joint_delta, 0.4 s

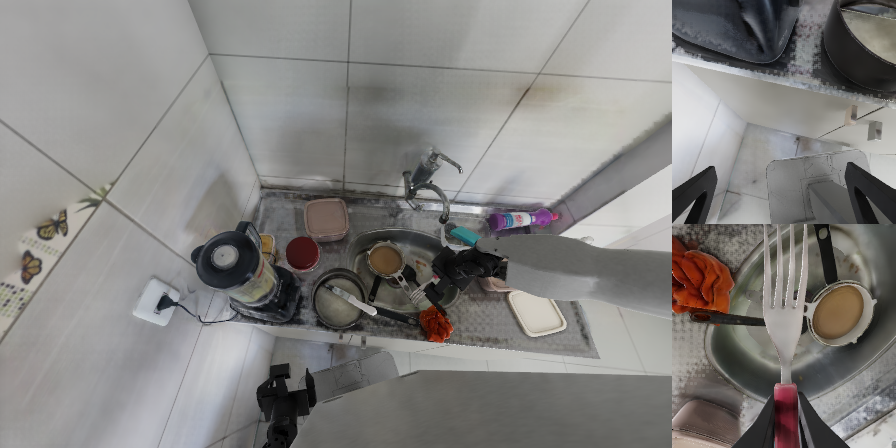R joints -9 -75 54 123 33 -21 53, 328 -304 323, 16 5 -99, 86 48 17, 16. L joints -57 10 -9 -124 3 26 -6, 189 168 257, 64 -9 -76, -13 -99 1, 89. Torso joints -46. Base. Head -15 60. Camera 175 43 1035, 48 -12 -87, -26 -97 0

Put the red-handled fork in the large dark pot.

R459573524507597484588484 B500500500 E500501
